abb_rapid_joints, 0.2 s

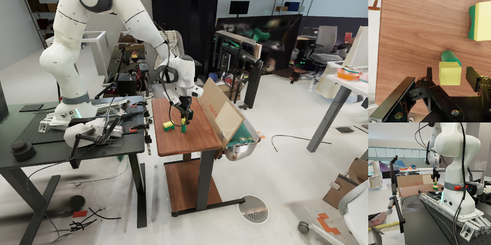R joints 1 31 -14 -119 13 150 -38, 571 -131 85, 0 0 -100, -29 96 0, 57. Camera 433 -955 668, 13 80 -58, 99 -15 1
MoveAbsJ [1.2,31.2,-13.8,-119.0,12.8,149.7,-38.4], vmax, fine, tool0;
g_MoveTo 57.5;

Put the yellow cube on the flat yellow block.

MoveAbsJ [1.2,31.2,-13.8,-119.0,12.8,149.7,-38.6], vmax, fine, tool0;
g_MoveTo 53.5;
